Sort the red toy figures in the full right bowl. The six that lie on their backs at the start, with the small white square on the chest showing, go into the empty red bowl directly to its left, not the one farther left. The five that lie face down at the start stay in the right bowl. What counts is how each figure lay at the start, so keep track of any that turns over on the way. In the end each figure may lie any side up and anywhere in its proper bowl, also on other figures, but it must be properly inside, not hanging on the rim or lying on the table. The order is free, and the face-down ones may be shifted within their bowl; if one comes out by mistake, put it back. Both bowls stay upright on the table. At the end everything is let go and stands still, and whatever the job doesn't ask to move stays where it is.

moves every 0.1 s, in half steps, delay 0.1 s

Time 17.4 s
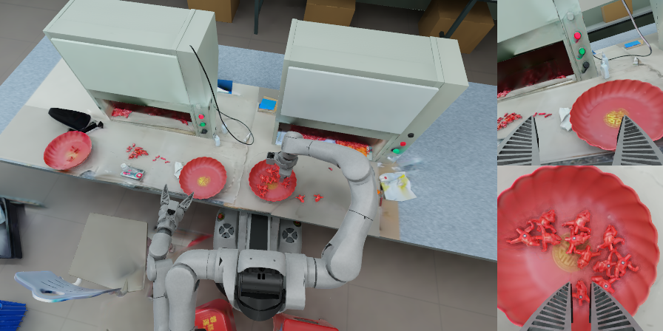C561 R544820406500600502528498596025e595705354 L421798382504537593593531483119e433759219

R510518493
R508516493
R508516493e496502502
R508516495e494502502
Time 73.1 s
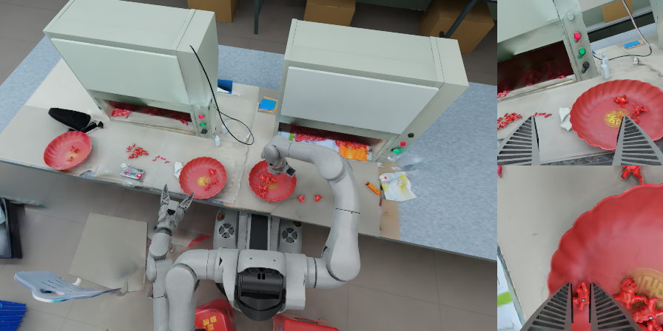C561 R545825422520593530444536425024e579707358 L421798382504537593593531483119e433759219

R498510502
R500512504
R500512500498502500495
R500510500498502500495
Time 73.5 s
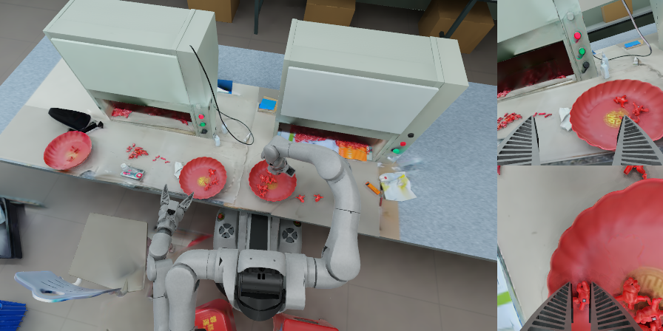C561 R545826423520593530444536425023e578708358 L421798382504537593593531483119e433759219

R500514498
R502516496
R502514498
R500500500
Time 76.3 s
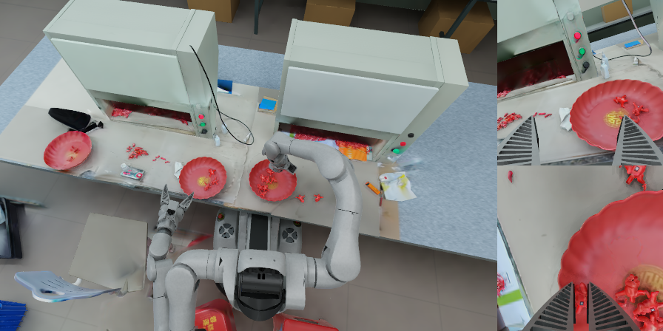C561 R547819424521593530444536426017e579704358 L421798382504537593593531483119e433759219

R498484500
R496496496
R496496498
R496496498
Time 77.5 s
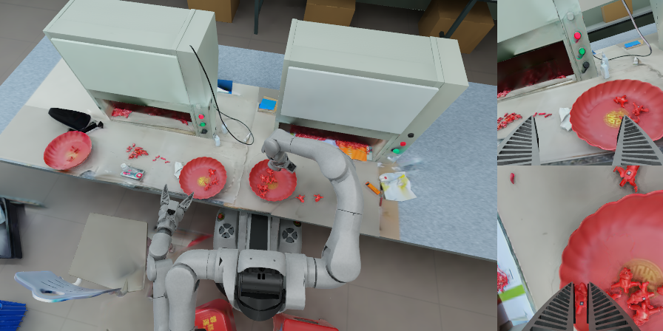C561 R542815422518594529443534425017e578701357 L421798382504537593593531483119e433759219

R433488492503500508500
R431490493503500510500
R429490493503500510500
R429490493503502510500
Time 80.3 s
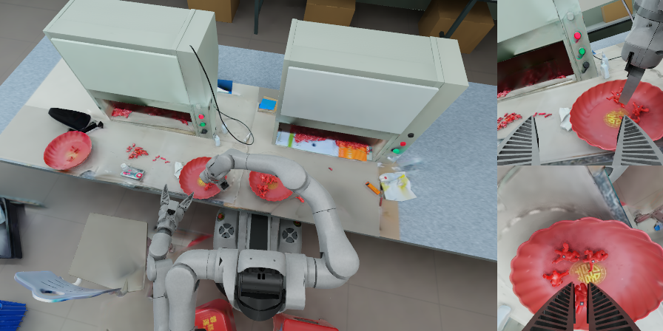C561 R448818407472590533429503430017e545721355 L421798382504537593593531483119e433759219

R485532493
R488526495
R488524501
R492526503
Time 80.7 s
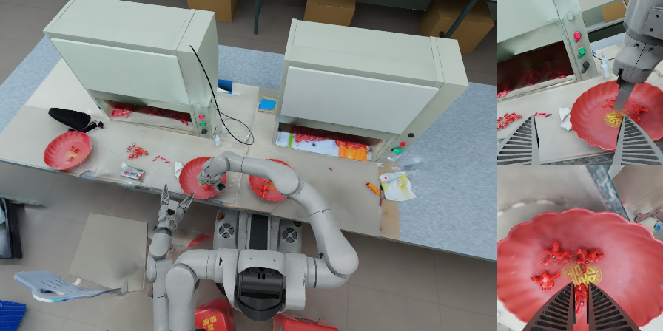C561 R444823407472590532429503430017e539729352 L421798382504537593593531483119e433759219

R496524502e489532489
R496520502e491532491
R498522496
R496518498
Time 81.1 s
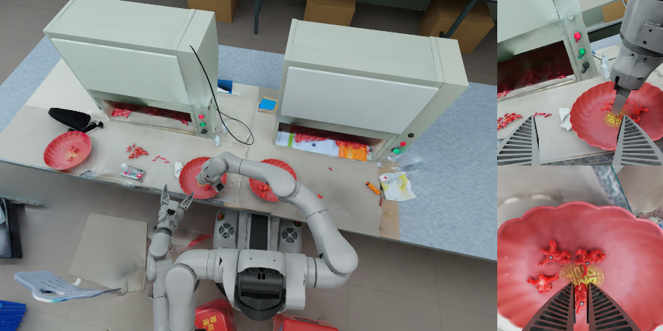C561 R443826408472591532429503430017e536732350 L421798382504537593593531483119e433759219

R496516498
R498516500
R500514500
R502510500500500500514e500520494
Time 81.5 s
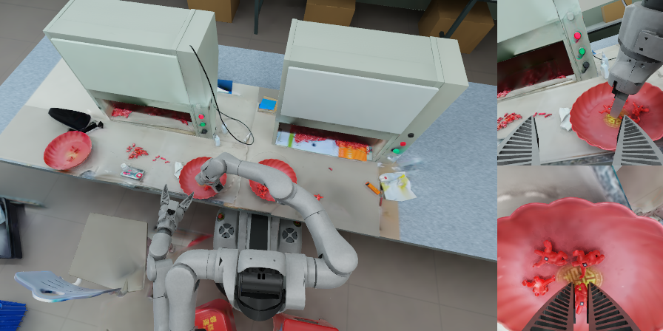C561 R442827409472590532429503430017e534734349 L421798382504537593593531483119e433759219

R504508500500500500514e502520496
R508512495498500498510
R504508498
R500504498
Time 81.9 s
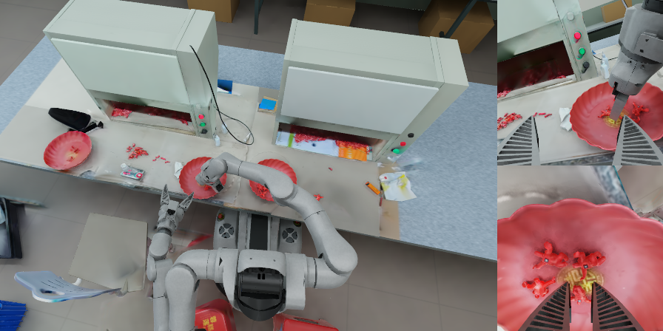C561 R442828409472591532429502430030e534736349 L421798382504537593593531483119e433759219

hold
hold
hold
hold
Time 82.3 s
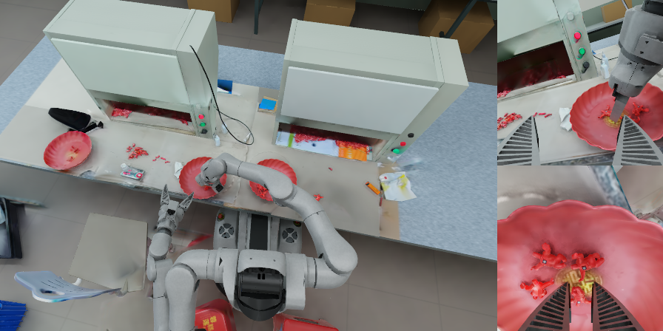C561 R442829408472591531429503429030e534736348 L421798382504537593593531483119e433759219

hold
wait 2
R510482495
R517464489
R531450490500498500500
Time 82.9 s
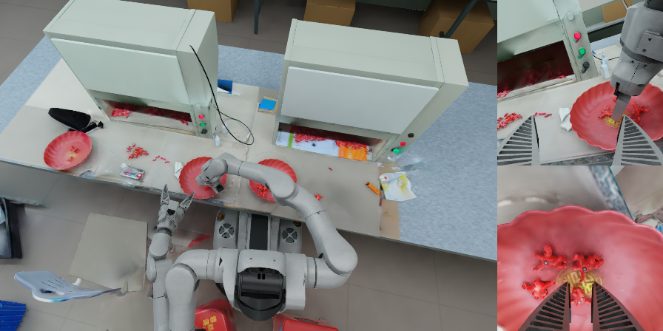C561 R443827407472591531429503429030e536735350 L421798382504537593593531483119e433759219

R544446495500496498500
R556452500500494494500
R562460502499492492500e541478519
R566466504497490490500e537482516
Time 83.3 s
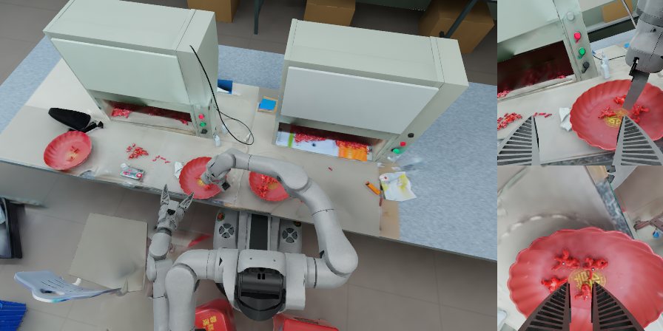C561 R451818405474592530432504427030e545730355 L421798382504537593593531483119e433759219

R573478505495488490500
R571482505495486490506
R571482507495486488506
R571484507495486488506
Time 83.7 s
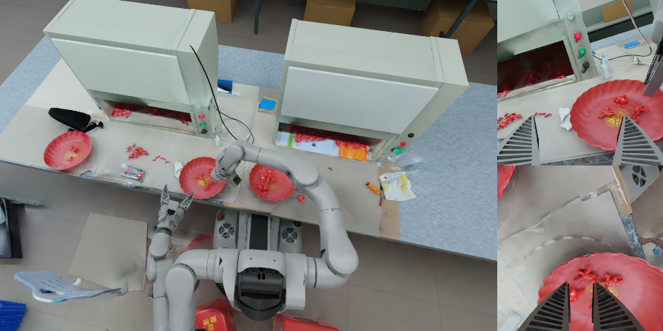C561 R465814405478594524439506421033e552726358 L421798382504537593593531483119e433759219

R573486509495486488500
R573490509493486488510
R571490507493484490509e524452504
R571492507493484490505e528446504
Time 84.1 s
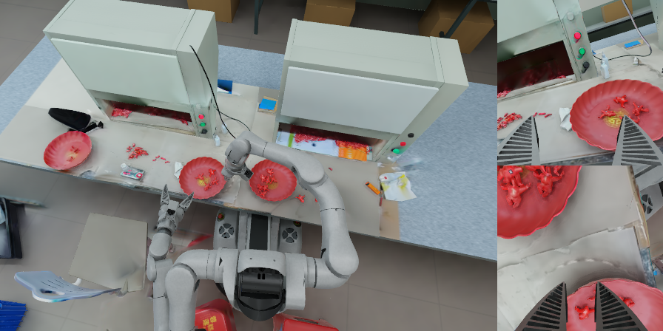C561 R481814406484597516450506414044e557721359 L421798382504537593593531483119e433759219

R567486516495484490500
R569490509495486490500
R573496505493486488500
R573500505491484491500e524450498
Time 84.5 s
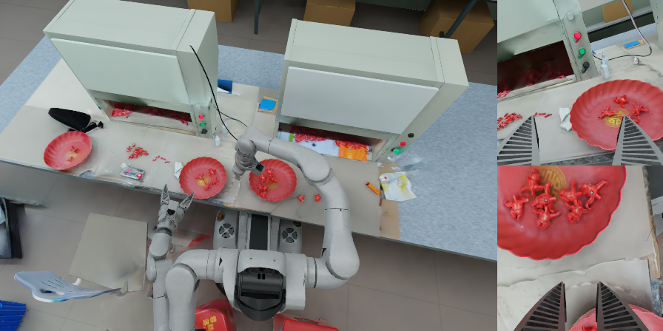C561 R495813409490599511460506409044e562713359 L421798382504537593593531483119e433759219

R569498505491484491500e524444496
R563490514496486494500
R563496510496486494500
R567506506496486494500
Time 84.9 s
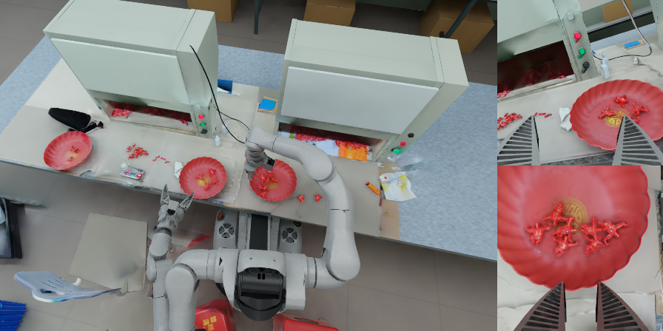C561 R509814410495600505470503405044e567707359 L421798382504537593593531483119e433759219

R565510506494488494500
R538506501496494496500e512480497
R530508502498496498500e510484497
R530510506498494498500
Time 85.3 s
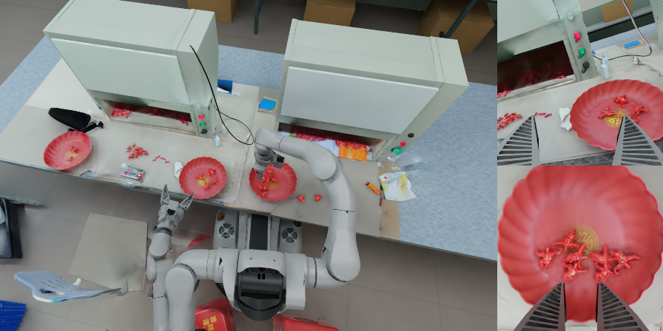C561 R518816411498600502475501403044e571705359 L421798382504537593593531483119e433759219

R536516502498494498500
R520508501
R514512499
R512518501
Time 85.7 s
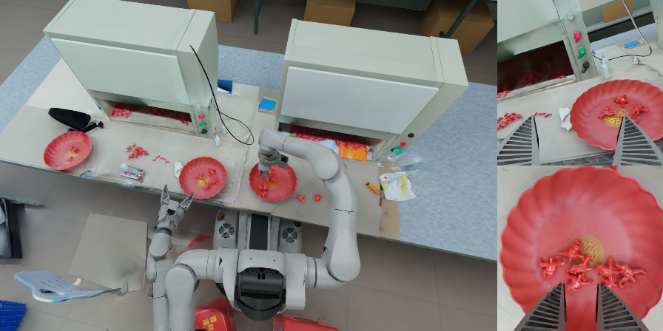C561 R523818411498600501478501403044e574705358 L421798382504537593593531483119e433759219

R512522499
R510518497
R508516497
R508514497
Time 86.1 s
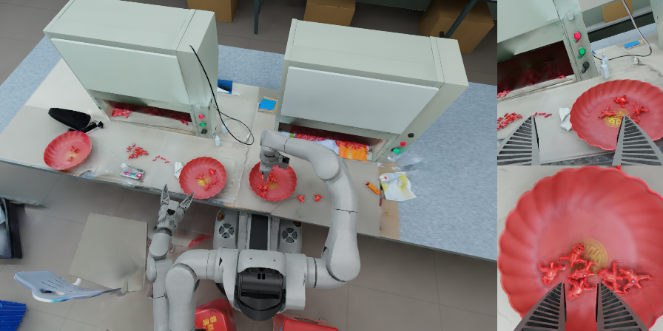C561 R525822411498600501478501403044e575706359 L421798382504537593593531483119e433759219

R508514497
R508512497
R508514497
R506510498
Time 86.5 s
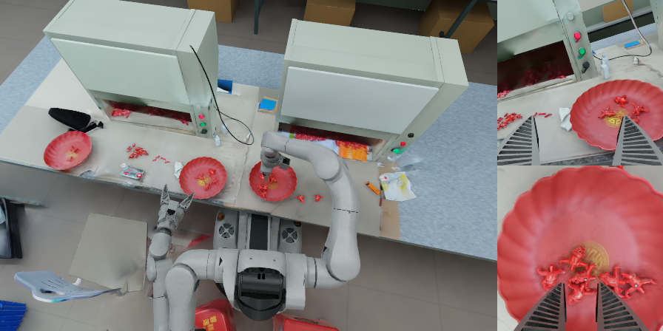C561 R526823411498600501478501403044e575707359 L421798382504537593593531483119e433759219

R504506498
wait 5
R500504498
R502508498
R502510500
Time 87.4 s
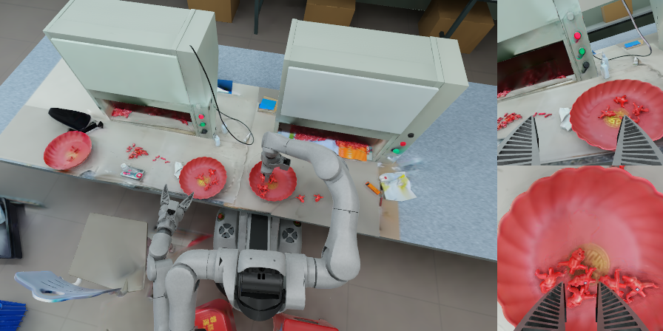C561 R526825411499600501478501402044e576708359 L421798382504537593593531483119e433759219

R502508500
R502508502
R502510502
R500512502
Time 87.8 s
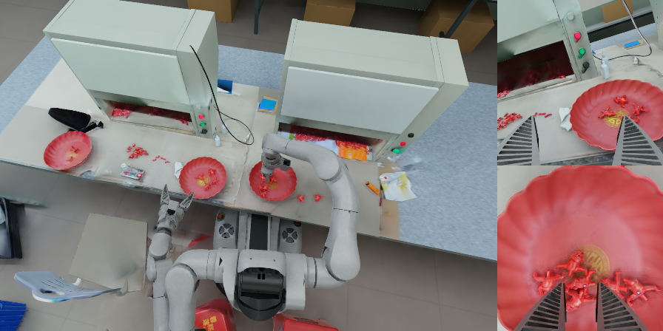C561 R527827411499600501478500402044e576709359 L421798382504537593593531483119e433759219

R500508502
R500506504
R500508504
R500510504
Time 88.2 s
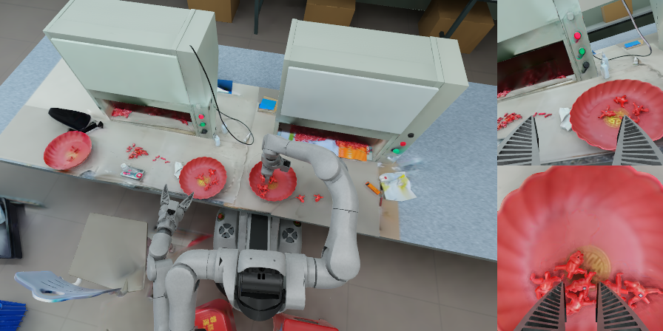C561 R527829411498600501478500402044e576710359 L421798382504537593593531483119e433759219

R498510502
R498510502
R498510502
R500506502
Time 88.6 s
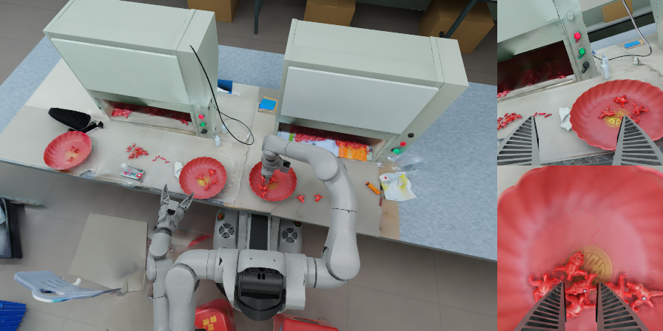C561 R527830411498600501478500402044e576711359 L421798382504537593593531483119e433759219

hold
hold
hold
R500500502498500498495
R500500502498500500495
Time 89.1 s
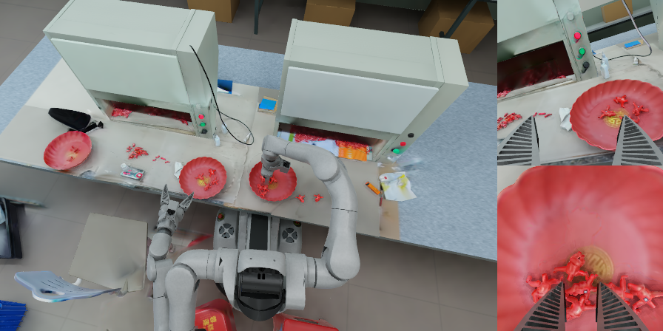C561 R527831411499600501478500402044e576711359 L421798382504537593593531483119e433759219

R496498500500500500495
R498500498500500500495
R498498498500500500495
R498498498500500500508
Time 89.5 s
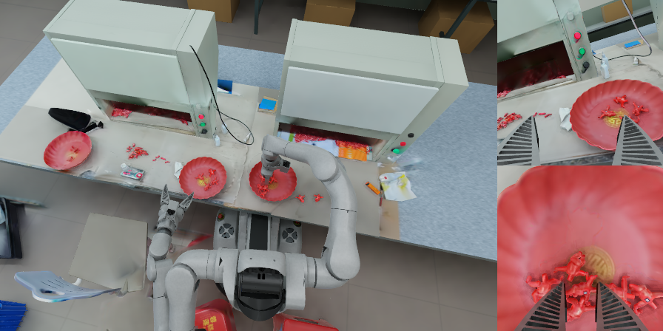C561 R527831411499600501478500402042e575712359 L421798382504537593593531483119e433759219

R498498498
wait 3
R498496498
R498496498
R498494498
R500492498
R500484498
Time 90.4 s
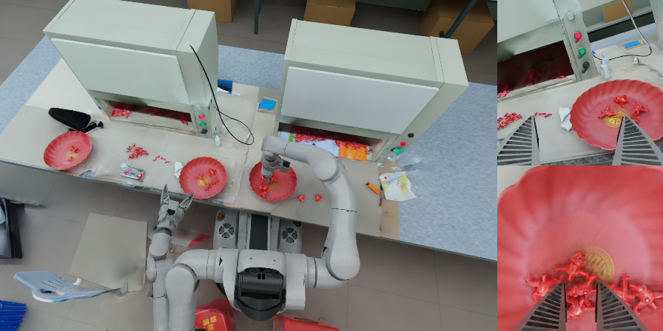C561 R527831411499600501478501402042e575711359 L421798382504537593593531483119e433759219

R498476500
R498460502
R498446502
R498436502
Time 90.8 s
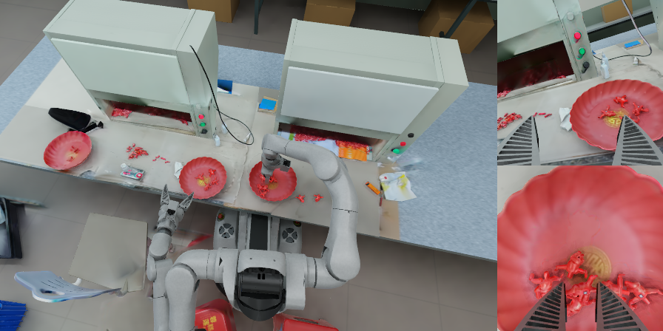C561 R527825411499600501478500402042e576708359 L421798382504537593593531483119e433759219

R498434502
R498456502
R498480502
R498492498
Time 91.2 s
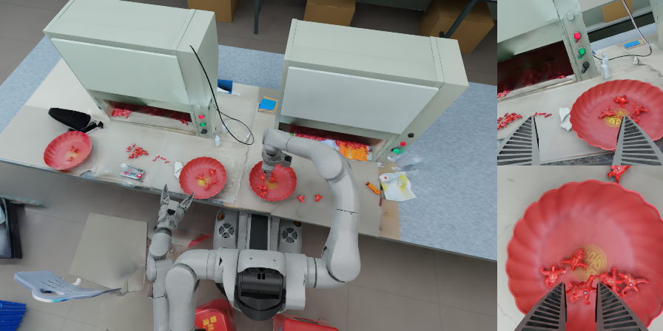C561 R527818411499600501478501402042e576703358 L421798382504537593593531483119e433759219

R496494498
R496494500
R496494500
R498494500
R498496500
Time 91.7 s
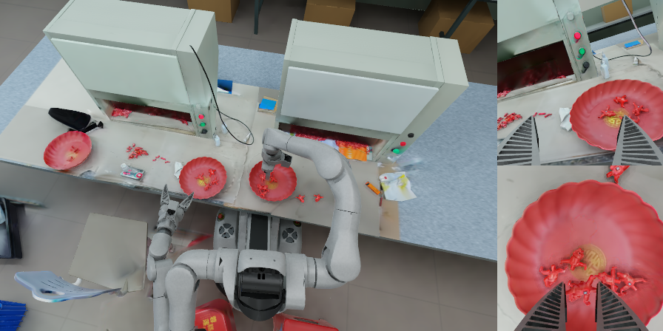C561 R527817411499600501478500402042e576703358 L421798382504537593593531483119e433759219

hold
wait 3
R482486497500510502500
R462472497502518504500
R450474497506524504500
